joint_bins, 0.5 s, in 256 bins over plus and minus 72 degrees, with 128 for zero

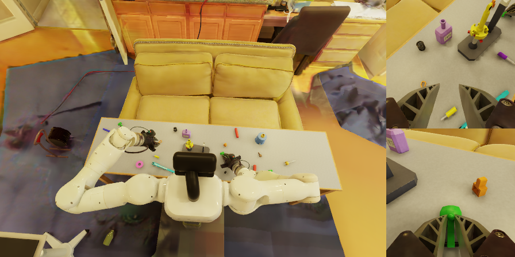R joints -25 -10 -43 -118 58 -21 -24, 346 -193 219, 72 42 -56, 50 -86 0, 8. L joints -12 15 20 -127 -48 41 -42, 340 242 394, 33 -45 -83, -81 -59 0, 27. Camera -164 -8 1500, 49 3 -87, 6 -100 0

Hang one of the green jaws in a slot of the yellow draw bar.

128 128 128 128 128 128 128 0 131 133 123 147 141 112 105 82
